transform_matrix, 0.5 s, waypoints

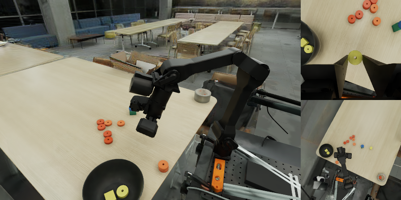R 300 91 105, 33 1 -94, 4 -100 0, 31. Camera 159 538 515, 23 -82 -52, -96 -27 0
matrix: 0.943 0.043 0.330 0.300 0.042 -0.999 0.010 0.091 0.330 0.005 -0.944 0.105; gripper: 0.031

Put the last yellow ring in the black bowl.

matrix: 0.874 0.369 0.315 0.334 0.349 -0.929 0.120 0.262 0.337 0.005 -0.941 0.093; gripper: 0.000
